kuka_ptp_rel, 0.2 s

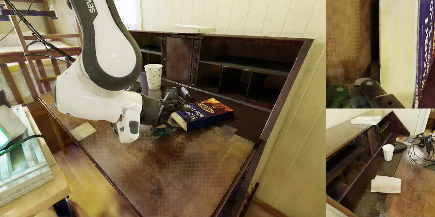R joints -37 25 -13 -139 144 124 -74, 437 -392 17, 86 -30 -42, 39 -14 91, 57. Camera 88 -655 286, 61 63 -48, 72 -70 0

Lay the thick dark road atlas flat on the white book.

PTP_REL {A1 -0.04, A2 0.08, A3 0.01, A4 -0.03, A5 -0.02, A6 0.06, A7 0.05}
GRIP(15.5)
